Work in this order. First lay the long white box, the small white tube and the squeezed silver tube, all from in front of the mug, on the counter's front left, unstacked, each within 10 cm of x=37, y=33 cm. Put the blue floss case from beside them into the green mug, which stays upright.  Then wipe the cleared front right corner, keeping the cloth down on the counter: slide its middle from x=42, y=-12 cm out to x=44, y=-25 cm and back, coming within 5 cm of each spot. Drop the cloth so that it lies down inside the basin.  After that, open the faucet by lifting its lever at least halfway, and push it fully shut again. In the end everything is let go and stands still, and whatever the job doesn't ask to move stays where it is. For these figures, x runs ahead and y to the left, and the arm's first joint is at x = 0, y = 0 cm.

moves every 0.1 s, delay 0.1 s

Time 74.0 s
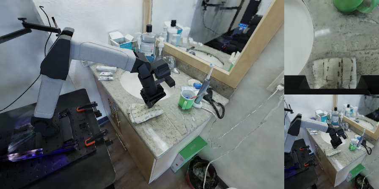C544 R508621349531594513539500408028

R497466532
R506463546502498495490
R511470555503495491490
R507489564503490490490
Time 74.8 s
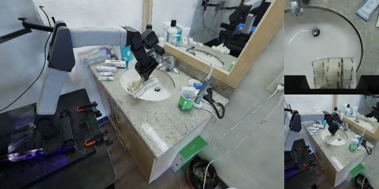C544 R503605384536589528556503417028

R520524567506491486490
R520535553504495489490
R520544542502499492490
R518540526500501494490
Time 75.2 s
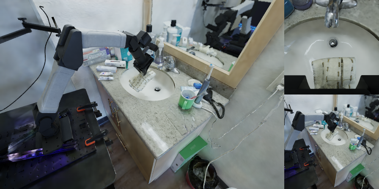C544 R501614409538584539569503427028

R517534516500503496490
R518518507500503495528
R520507503501504494528
R519503501500504494527
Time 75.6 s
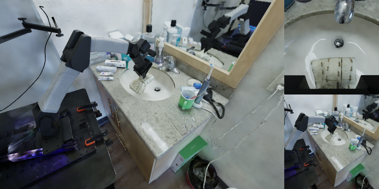C544 R500624414536584540570504428038

R517504500500503495506
R516504499499503496500
R515504499499503496500
R513505499499503496500
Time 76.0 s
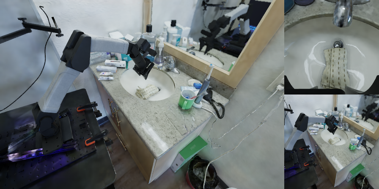C544 R502623415538583540569503428055

R509506498499502498500
R505505497
R502503498
hold
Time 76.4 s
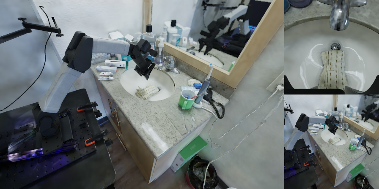C544 R504625415541582539568501427055

R501498499
R501498499
hold
hold
hold
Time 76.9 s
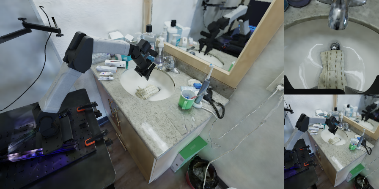C544 R504625415541582539568500427055

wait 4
R506491506504500495500
R513483511508501490500
R521470516514502482500
R523458518519503477500
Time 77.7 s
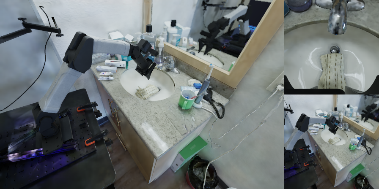C544 R506625416545579541568500426055

R526443520524504471500
R530430524528505467500
R530427525529505465495
R528430524529505465495
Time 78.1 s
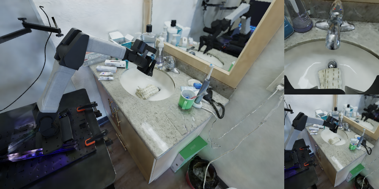C544 R512618419561560552565499424053

R524439520528505467500
R520446518527504469500
R515454517524504472500
R513463516522503474500
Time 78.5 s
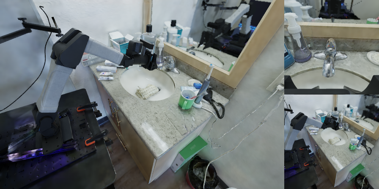C544 R520605424577526559561498421050

R507484513515502482500
R501508509508501490500
R497517504502501496500
R496514502
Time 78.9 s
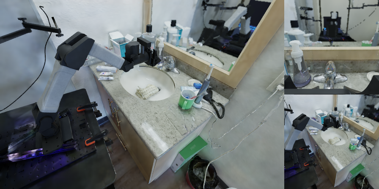C544 R525597428581501559559501419050

R495510501
R494508502
R494510502
R494512502
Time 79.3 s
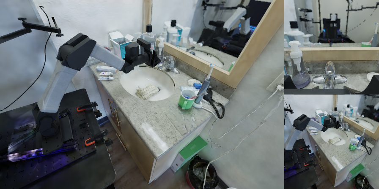C544 R525597428581499558558501419050

R494512501
R496510501
R499507500
R501503499
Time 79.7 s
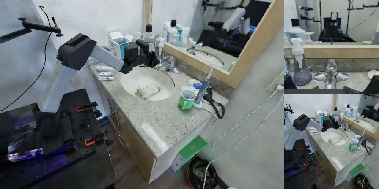C544 R523600429581500559559500419050

hold
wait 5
R506502504499500501500
R512505508498499503500
R524505516498500503500
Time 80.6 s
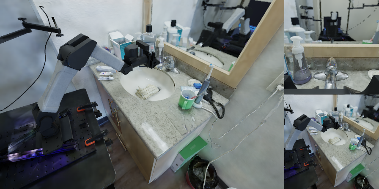C544 R523600429581501559559499419050

R532503522498500503500
R534501521
R532502517498500503500
R524502512498500502500
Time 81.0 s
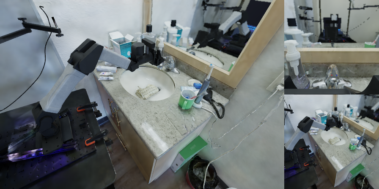C544 R533600437581499558558500419050

R519501509499499502500
R510503505
R505503503498499502500
R502503501498499502495
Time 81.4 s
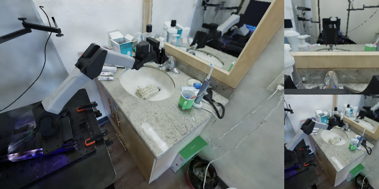C544 R538599439582499558558500418050

R502501501499499502495
R502500501499499501490
R502500501499499501490
R501500501500499501490
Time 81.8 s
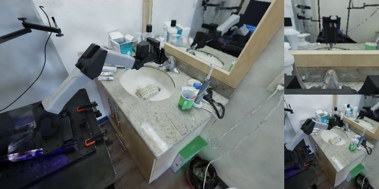C544 R538600440582500558558500418041

R501500501500499501490
R500501501500499501490
R499501502500499501490
R499501502500499500495
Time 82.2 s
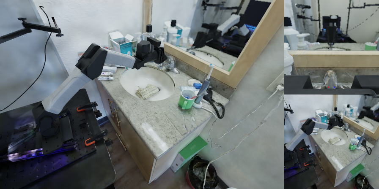C544 R539600439581501558558499419022

R499501501500499500495
R499501501501499500495
R499502501501499500505
hold
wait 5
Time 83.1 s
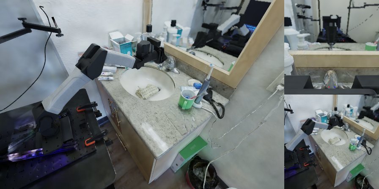C544 R539600439581501558558499419022

R499502501
R499502501
R499502501
R499503501
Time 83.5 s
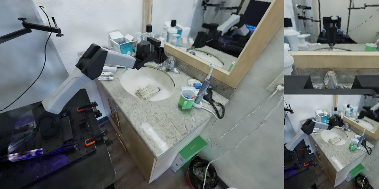C544 R539599440581500559559499419022

R499502501
R501501502498500502500
R504498504497500503500
R507493506498500503500
R509492508497500503500
R508493507498500503500
R507492506498500502500
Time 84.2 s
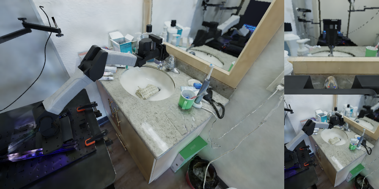C544 R542595441581498559559500419022

R504497503498501503500
R501500502498501503500
R499502501497501503500
R499503500498501503500
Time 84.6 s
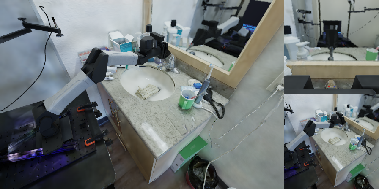C544 R544593443581498559559500419022

R500503499498501503500
R500503499498501503500
R500503499498501502500
R500502499
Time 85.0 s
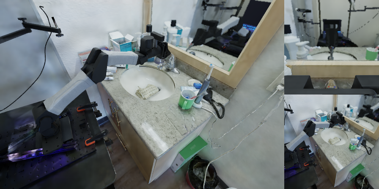C544 R544593443581499559559500419022

R500502499
R500503499
R500502499
R500502499
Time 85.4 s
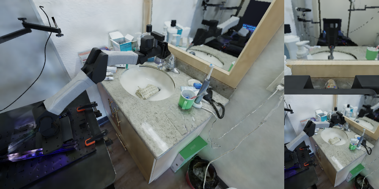C544 R544593443581500559559500419022

R500502499
R498502497500501500500
R496502496501501499500
R493507494
R490511492
R490514492
R490515492
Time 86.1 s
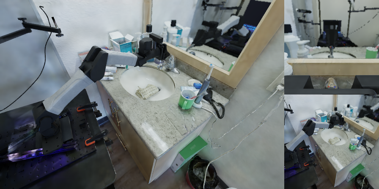C544 R542595441581498559559500419022

R492515493498501502500
R493514494498501502500
R494515494497501503500
R493517494497500503500
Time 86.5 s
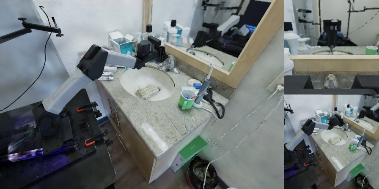C544 R540598440581497559559500419022

R494515495497500503500
R495513495497500503500
R497511496497501503500
R497510496497501503500
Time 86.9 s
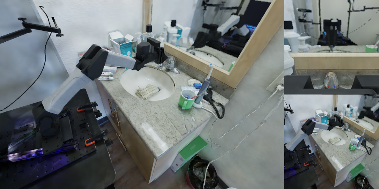C544 R539599440581497559559500419022

R497510496497501503500
R497510496497500503500
R498508497497500503500
R498507497497500502500
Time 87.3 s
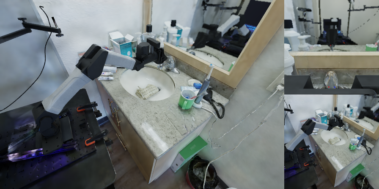C544 R539600439581497559559500419022

R499507497497501502500
R499507497497501502500
R499507497497501503500
R498507497497500503500
R498507497497500502500
R498507497497500502500
R499507497497501502500
R499507497497501503500
R499507497497501502500
R499506497498500502525
R499505498498500502525
R492497492499501500517
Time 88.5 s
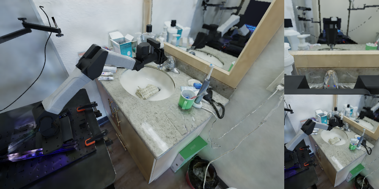C544 R539602439581501559559501419039

R486478488502501496500
R473459479504501493500
R465430474507501489500
R471415475510501486500
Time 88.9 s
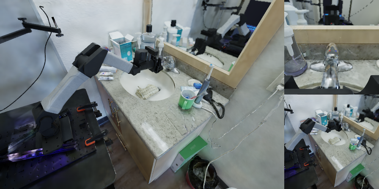C544 R530617433579517558559500419046

R480407483512501483500
R494415495513500482500
R500433500511500485500
R503448503509500487500
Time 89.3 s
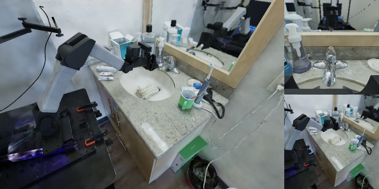C544 R522606427580514558559500419046

R502456502507500489500
R502456502507500489500
R503456502507500489500
R503456502507500489500
R503460502507500490500
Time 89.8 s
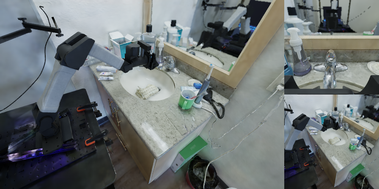C544 R522603427580511559559500419046

R502469502506500492500
R501484501503501495500
R501498500
R501506500
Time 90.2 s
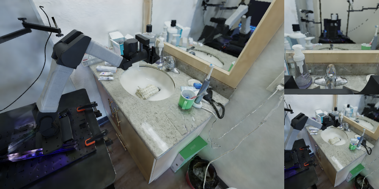C544 R523592428581500559559500419046

R501508500
R501508499
R501508500
R501508500
R500508500
R500507500
R500507500
R500507500
R500507500
R500507500
R500507500
R500507500
R500506500
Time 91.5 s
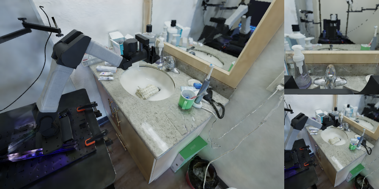C544 R523592428581500558558500419046

R500505500
R500502500
hold
hold
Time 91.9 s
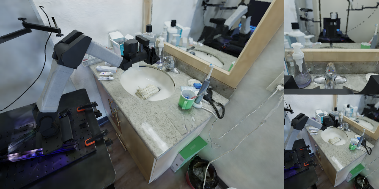C544 R523594428581501558558499419046

hold
hold
hold
hold
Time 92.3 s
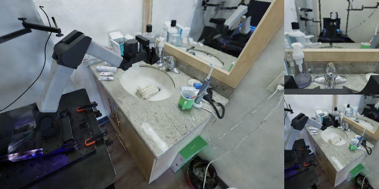C544 R523594428581501558558499419046

done
